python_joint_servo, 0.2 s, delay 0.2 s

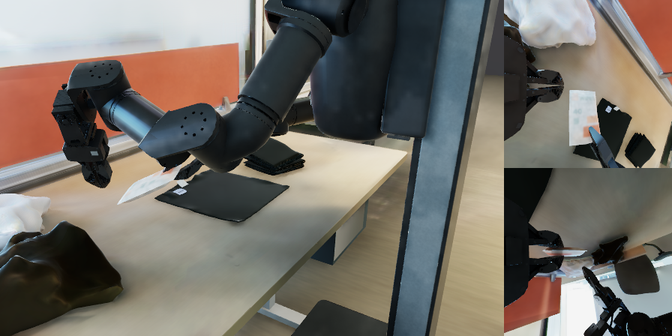R joints -34 -21 71 -98 46 11 25, 429 191 139, 44 77 -46, 39 29 87, 16. L joints -18 40 -4 -97 -23 47 -83, 495 350 149, 29 -41 -87, -82 -57 0, 0. Camera -327 952 544, 51 -79 -35, -84 -55 0
right.servo_j([-0.591, -0.366, 1.236, -1.710, 0.796, 0.195, 0.429])
right.gripper.move(0.016)
left.servo_j([-0.313, 0.697, -0.068, -1.701, -0.394, 0.815, -1.451])
left.gripper.move(0.000)

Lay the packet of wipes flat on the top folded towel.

right.servo_j([-0.592, -0.377, 1.228, -1.743, 0.794, 0.205, 0.447])
right.gripper.move(0.001)
left.servo_j([-0.313, 0.715, -0.079, -1.706, -0.365, 0.822, -1.432])
